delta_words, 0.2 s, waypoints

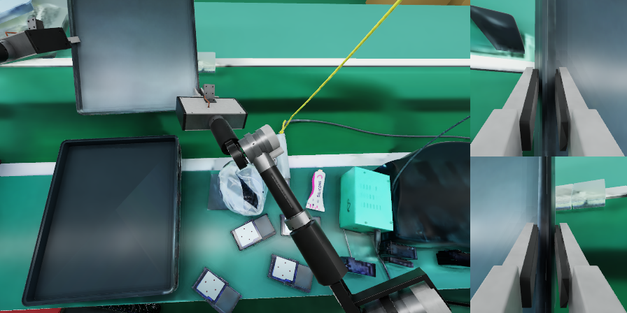R -80 537 440, -34 40 85, 93 30 23, 9. L -413 470 545, 30 52 80, 93 -36 -11, 9. Camera 741, 3 91 42, 100 -4 0

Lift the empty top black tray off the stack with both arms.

R right 2 up 11 away 5 tipaway 0 close 9 L left 1 up 11 away 5 tipaway 0 close 9
